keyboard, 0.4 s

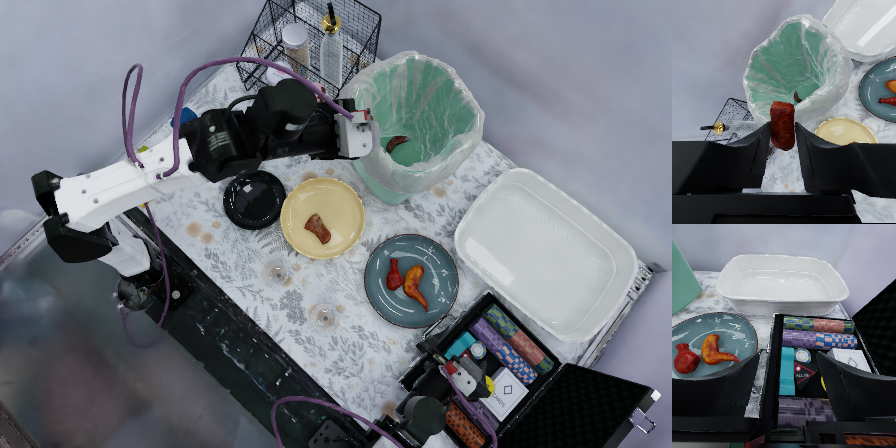R 261 874 -42, 71 16 69, 71 -11 -70, 91. L 26 640 332, 81 47 36, 11 49 -87, 35. Camera 963, 0 97 24, 100 0 0

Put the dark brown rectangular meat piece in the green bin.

L> d40 f9 w22 x25
